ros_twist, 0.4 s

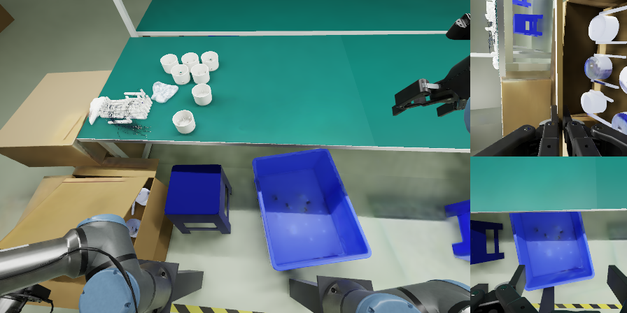R 417 -359 386, 27 0 -96, 1 -100 0, 87. L 94 757 -67, 94 3 -34, -34 -8 -94, 6. Camera 85 -1 752, 48 8 -88, 8 -100 -5

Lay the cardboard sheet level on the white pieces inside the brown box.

right_twist: {linear: {x: 0.000, y: 0.000, z: 0.000}, angular: {x: 0.00, y: 0.00, z: 0.00}}
right_gripper: {position: 0.087}
left_twist: {linear: {x: 0.001, y: -0.002, z: -0.028}, angular: {x: 0.00, y: 0.00, z: 0.00}}
left_gripper: {position: 0.000}
